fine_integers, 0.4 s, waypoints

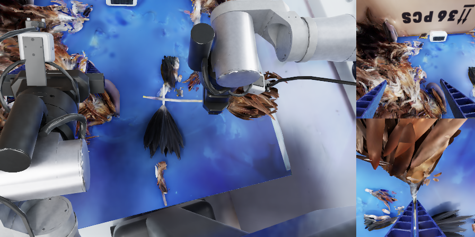R 324 -111 87, -8 -25 -96, -96 29 0, 6. L 437 215 185, 80 -14 -59, -16 -99 1, 103. Camera 182 160 711, 17 -27 -95, -26 -94 22
32394,-11092,8732,17375,-23424,2337,568,43729,21522,18539,27182,-2130,13883,10340

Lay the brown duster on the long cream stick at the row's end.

30517,-13751,8784,22373,-19257,3032,0,43729,21522,18539,27182,-2130,13883,10340
